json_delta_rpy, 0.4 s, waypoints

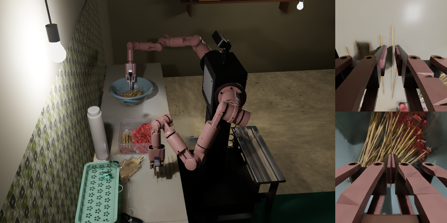R 520 -560 79, 4 42 -91, 100 -2 4, 1. L 377 357 45, -1 1 -100, 100 -5 -1, 15. Camera 444 1559 1282, -8 -82 -56, -99 10 0

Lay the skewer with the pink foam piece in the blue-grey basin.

{"right": {"position": {"x": -1.9, "y": 0.0, "z": -6.0}, "rotation": {"roll": 0.2, "pitch": 0.6, "yaw": 0.3}, "grip": 0.00}, "left": {"position": {"x": -0.2, "y": -3.3, "z": 1.6}, "rotation": {"roll": 0.3, "pitch": -0.3, "yaw": -0.1}, "grip": 0.20}}
